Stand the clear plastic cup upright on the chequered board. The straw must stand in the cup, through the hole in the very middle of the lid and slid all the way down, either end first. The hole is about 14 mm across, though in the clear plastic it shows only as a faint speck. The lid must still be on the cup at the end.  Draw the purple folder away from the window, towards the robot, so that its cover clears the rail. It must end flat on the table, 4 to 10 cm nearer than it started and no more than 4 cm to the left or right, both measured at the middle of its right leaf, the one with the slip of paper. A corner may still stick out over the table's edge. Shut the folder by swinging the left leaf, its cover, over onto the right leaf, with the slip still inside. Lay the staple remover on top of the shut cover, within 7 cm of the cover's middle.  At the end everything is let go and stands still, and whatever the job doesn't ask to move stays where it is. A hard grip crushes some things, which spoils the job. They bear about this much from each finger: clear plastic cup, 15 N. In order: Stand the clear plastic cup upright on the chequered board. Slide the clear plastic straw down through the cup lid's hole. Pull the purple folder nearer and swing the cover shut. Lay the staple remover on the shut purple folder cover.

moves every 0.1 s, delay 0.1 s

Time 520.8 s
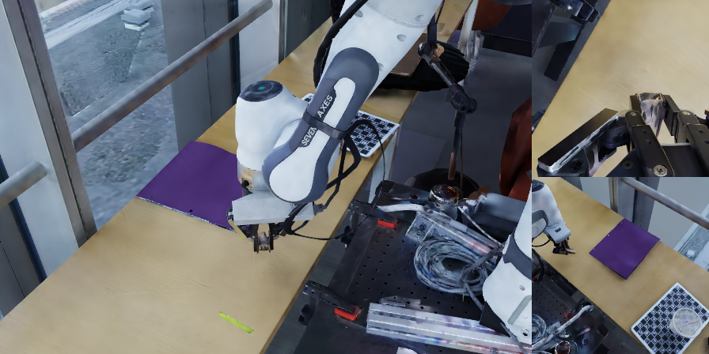C539 R497693435501600500401501488026e569540410

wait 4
R496500506
R494500512
R486500530
R479500546
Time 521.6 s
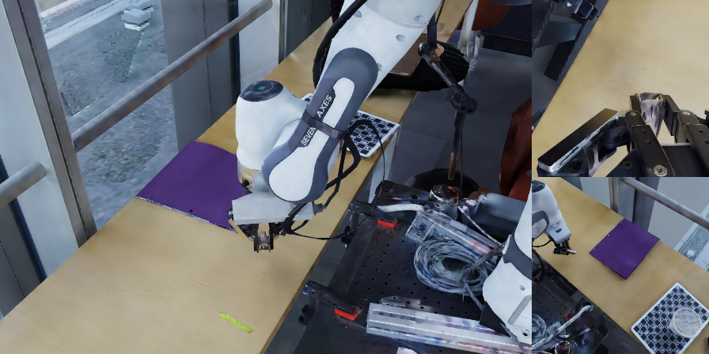C539 R497693436501600500401501489026e568540411

R471501565
R467502576
R464503581498498498490
R462504582498498498490
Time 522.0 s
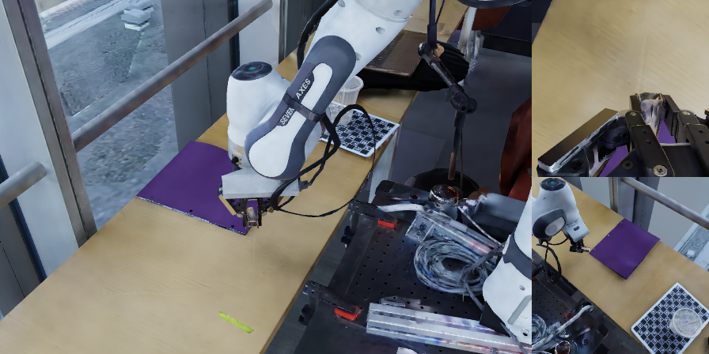C539 R491692451499600502400499490026e566543416

R460505579497498498490
R459506577497498498490
R460508568497498498490
R462511560497498498490
